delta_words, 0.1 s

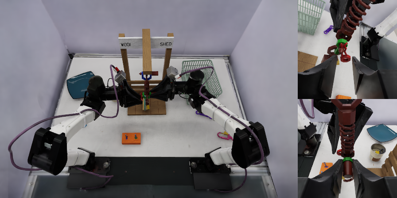R 24 664 425, -100 1 -4, -4 1 100, 16. L -34 691 410, 100 0 8, 7 -43 -90, 28. Camera 956, 1 86 51, 100 -1 0

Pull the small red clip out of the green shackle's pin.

R down 1 tipaway 0 close 16 L close 28
